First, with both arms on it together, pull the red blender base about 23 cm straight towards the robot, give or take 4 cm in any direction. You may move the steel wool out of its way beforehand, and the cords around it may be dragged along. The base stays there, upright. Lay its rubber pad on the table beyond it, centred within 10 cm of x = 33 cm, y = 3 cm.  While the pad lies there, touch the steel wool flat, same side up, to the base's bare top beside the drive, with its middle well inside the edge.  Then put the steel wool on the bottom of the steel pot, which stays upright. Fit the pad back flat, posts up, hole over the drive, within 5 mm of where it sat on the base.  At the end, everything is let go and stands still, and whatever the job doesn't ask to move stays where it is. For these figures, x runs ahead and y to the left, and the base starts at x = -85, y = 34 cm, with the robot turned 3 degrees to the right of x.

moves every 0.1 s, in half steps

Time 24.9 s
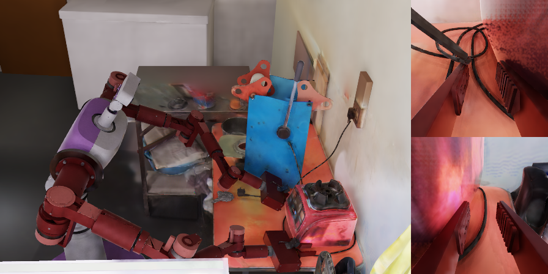C534 R599825538596518521522500402029e476763462 L594825600586551495494500400029e485777684 E500538

R497492510 L497490488
R495492510 L499490490
R495490508 L497490488
R495490508 L495490488
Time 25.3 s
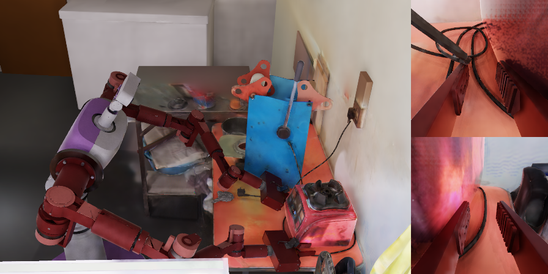C534 R598825538596519521522499402029e476762462 L594825600586552495494501400029e485777684 E500538

R493490508 L493488488
R491488509 L491486489
R487488509 L489488491
R487490513 L487490491 B501499494
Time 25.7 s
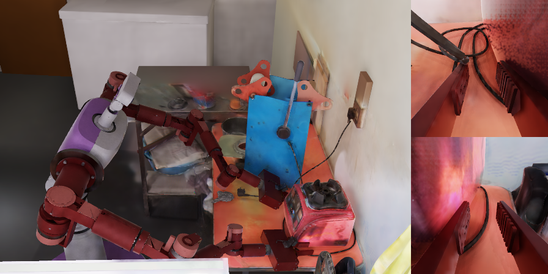C534 R597825539596519521522499402029e476762461 L592823601586551495494501400029e485777686 E500538

R483490515 L483492491 B501499492
R479490515 L480492495 B501499490
R479490515 L480492495 B501499490
R479490515 L478494493 B501499489
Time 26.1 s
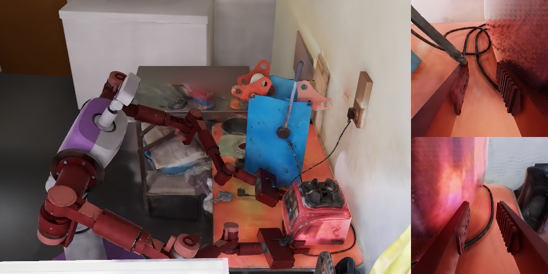C534 R593824541596519522523499403029e477761460 L588822603586551496495501400029e483777688 E500538

R479490515 L478494495 B501499488
R479490515 L478494495 B501499488
R479490515 L478494493 B501499488
R479490515 L478494493 B501499487
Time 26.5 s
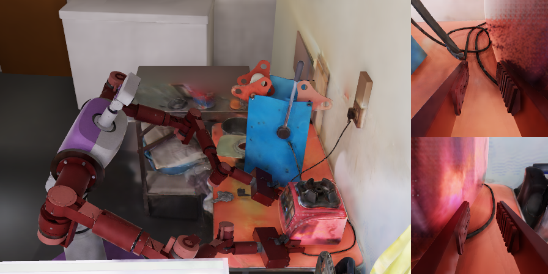C534 R589824542596519522523499403029e477761458 L584822604586551496495500400029e482778691 E500538

R477490515 L478494491 B501499487
R477490515 L478494495 B501499485
R487492517 L486494495 B501499484
R497492516 L496496494 B501499482
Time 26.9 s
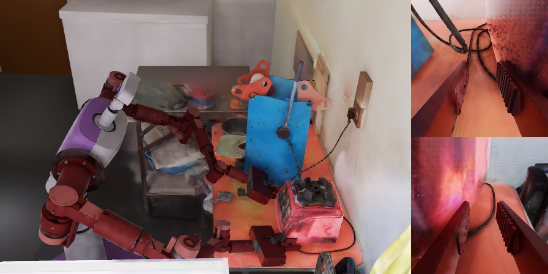C534 R586824543596519523523500403029e477761458 L581821606586551497496500400029e481779693 E500538

R499492516 L500496494 B501499481
R497492516 L498494494 B501499480
R497492518 L498494496 B501499479
R499490520 L498494496 B501499478
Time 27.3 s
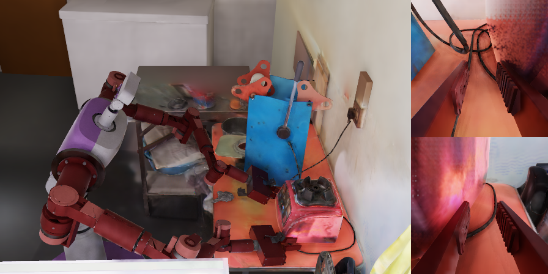C534 R586824544595519523523500403029e478761458 L580821606586551497496500400029e480779693 E500538

R499490520 L498494496 B501499477
R499492520 L500496498 B501499477
R499492520 L500496498 B501499476
R499492520 L498496498 B501499475
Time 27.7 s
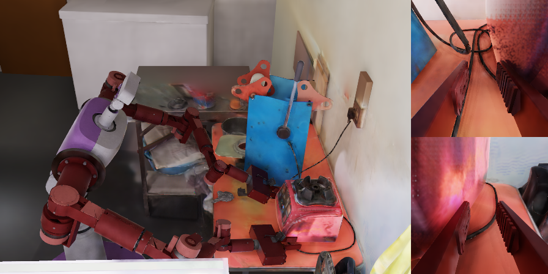C534 R587824545595519523524500403029e478760459 L580821607586551497497500400029e480779694 E500538

R499492520 L498494498 B501499475
R499490520 L498494498 B501499474
R497492520 L498496498 B501499474
R497492520 L498496498 B501499473
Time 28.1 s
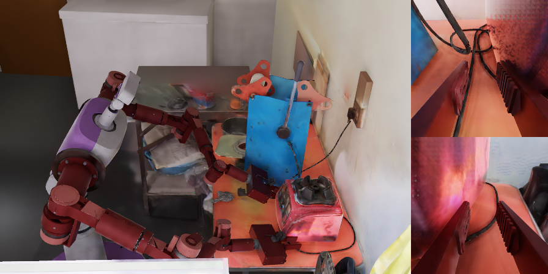C534 R587824545595519523524500403029e478760459 L580821608586551497497500400029e480779694 E500538

R499490520 L498494498 B501499474
R499492522 L500494498 B501499475
R499492518 L500496496 B501499476
R498492500 L498496502 B501499479
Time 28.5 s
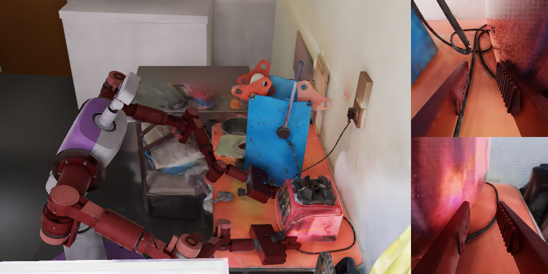C534 R586824546595519524525500403029e478760458 L580821608586551498497500400029e480779694 E500538

R497492480 L498496508 B501499480
R499492468 L498496508 B501499481
R501494460 L500494510 B501499482
R501494472 L500494504 B501499487
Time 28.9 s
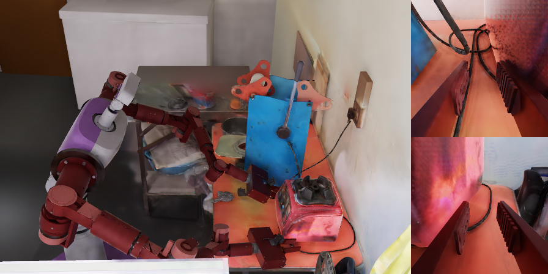C534 R585822539595518526526500403030e475759452 L580821607586551496495500400029e481779695 E500538

R499496488 L500496492 B501499491
R500496494 L499496488 B501499493
R500496494 L501494488
R500496496 L501494488
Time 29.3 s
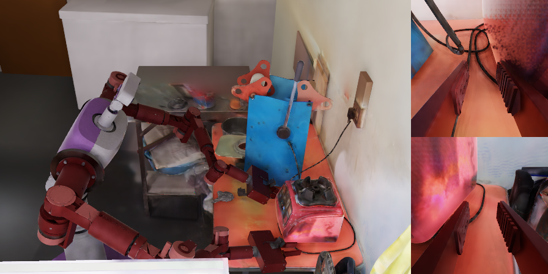C534 R585822536595518525525500403030e474758450 L580822606586551495494500400029e481779695 E500538

R500496494 L499496486
R500496494 L499496486
R500496494 L501496486
R500496492 L501494486
R500496492 L499494486
R500496492 L499496486
R500496494 L499496488 B501499494
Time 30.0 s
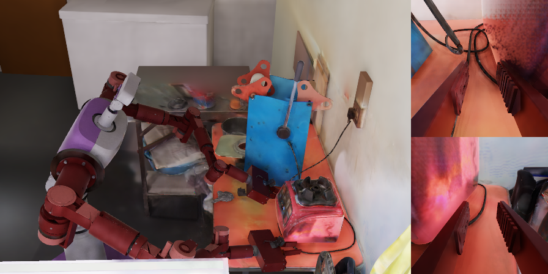C534 R585822537595518525525500403030e474758451 L580822606586551495494500400029e481779695 E500538

R500496494 L501496490 B501499494
R500496494 L501496488
R500496494 L501494488
R500496494 L501494488
R500496492 L499496486
R504504506500504498500 L509504487500506500500
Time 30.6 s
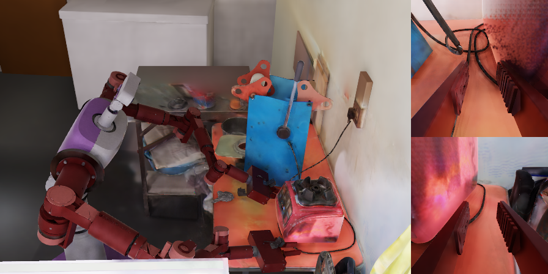C534 R585822537595518524525500403030e474759452 L581822605586551495494500400029e481779695 E500538

R511510519500506498500 L519510489500508500500
R512514527500506500500 L523510487500510498500
R511512525500506500500 L523510487500508498500
R509504516 L515504481
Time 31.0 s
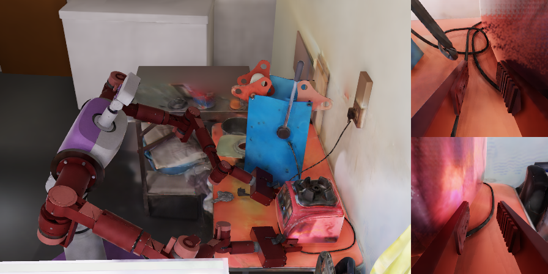C534 R588825543596518521521500402030e476762459 L585825605586550491489500401029e481779695 E500538

R502500510 L507498480 B501499492
R500496508 L503496482 B501499492
R500496506 L503494482 B501499494
R498496504 L501492472500506498500
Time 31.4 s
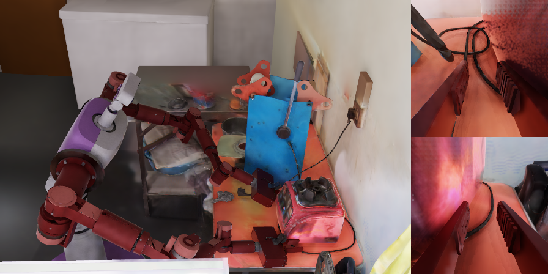C534 R588825543596518519520500402030e476763461 L586825605586551492491500400029e482779693 E500538

R496496504 L497494476
R494496508 L497494476
R494496508 L497496474
R495496510 L497494472
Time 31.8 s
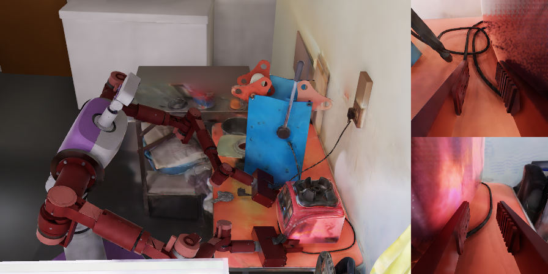C534 R588825543597518518518500402030e477763462 L586825605586551493492501400028e482779692 E500538

R495496512 L497494472
R495496510 L497494472
R496496506 L498494472
R496494506 L497494474
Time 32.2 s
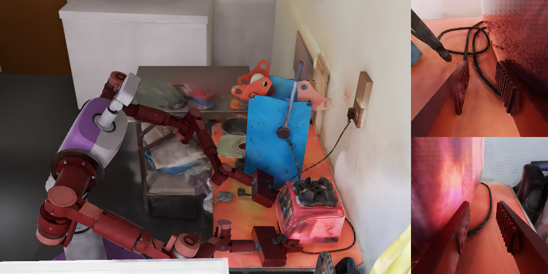C534 R588825543597517517517500402029e477763462 L586825605586551494492501400028e482779692 E500538

R496494508 L497494474500506500500
R496496506 L497494474500506500500
R494496506 L499494474
R496496506 L499494474
R496498506 L497496474
R494496506 L499496474
R496496506 L499494474
R496496506 L496494472498506500500
R494496508 L497496474498506500500
R496496506 L499494474498506500500
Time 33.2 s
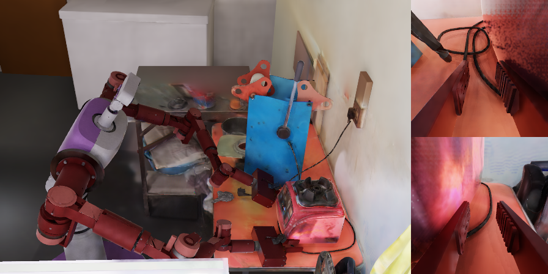C534 R588825543597518517517500402029e477763462 L586825605586551494492501400028e482779692 E500538

R496496506 L498494472498506498500
R496496506 L498494472498506498500
R496496506 L496494472498506500500
R496496506 L497496474498506500500 B501499495
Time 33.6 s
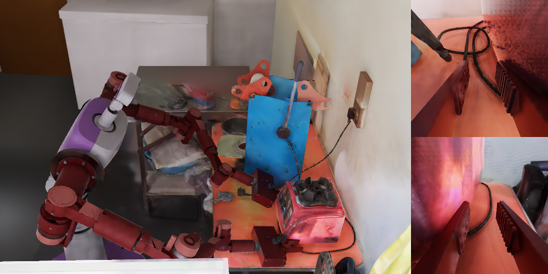C534 R588825543597517517517500402029e477763462 L586825604586551494493501400028e482779692 E500538

R496496508 L499494476500506500500 B501499494
R497496510 L497494476500506500500 B501499494
R497496510 L497494476498506498500 B501499494
R497496510 L497494478 B501499493
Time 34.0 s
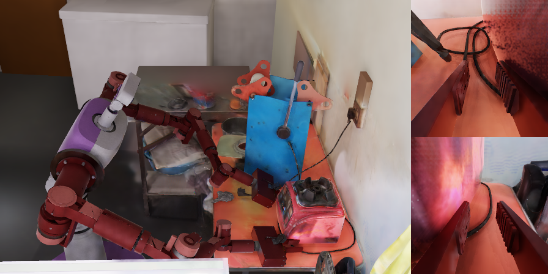C534 R588825543597517517517500402029e477763462 L586825604586551494492501400028e482779692 E500538

R497496510 L497494478 B501499491
R497496512 L497494478 B501499491
R497496510 L497494478 B501499492
R497496510 L497494484 B501499493
R496496508 L497494490 B501499494
